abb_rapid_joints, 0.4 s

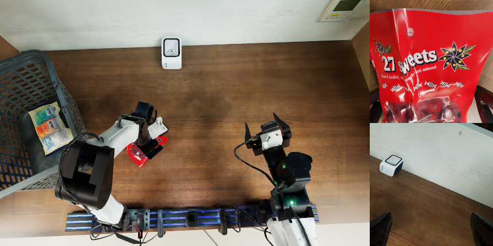R joints 2 25 16 0 -6 -19, 272 -215 247, 98 15 -14, 20 -92 33, 79. L joints -16 102 52 -37 1 34, 274 166 13, 2 -3 -100, -75 -66 0, 95. Camera 34 17 895, 35 0 -94, -3 -100 -1
T_ROB_R: MoveAbsJ [2.3,24.7,15.8,0.5,-6.3,-19.0], vmax, fine, tool0;
T_ROB_R: g_MoveTo 79.0;
T_ROB_L: MoveAbsJ [-16.0,102.4,52.2,-37.4,0.5,34.4], vmax, fine, tool0;
T_ROB_L: g_MoveTo 95.4;

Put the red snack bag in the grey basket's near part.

T_ROB_R: g_MoveTo 79.6;
T_ROB_L: MoveAbsJ [-16.2,100.5,51.4,-37.6,-1.4,32.3], vmax, fine, tool0;
T_ROB_L: g_MoveTo 95.6;
